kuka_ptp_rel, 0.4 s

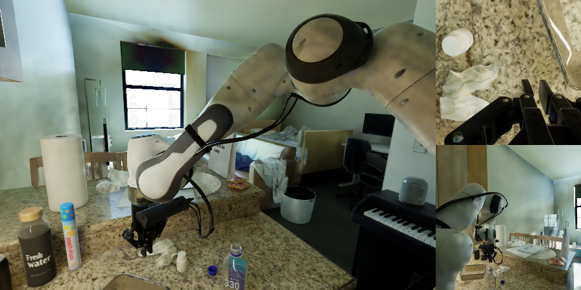R joints 12 45 23 -97 -26 140 29, 573 367 108, 3 1 -100, -35 94 0, 16. Camera -4 465 539, 85 -49 -19, -49 -87 3

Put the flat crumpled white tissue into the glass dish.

PTP_REL {A1 -3.29, A2 2.75, A3 -0.93, A4 4.01, A5 0.81, A6 0.35, A7 -3.39}
GRIP(16.2)
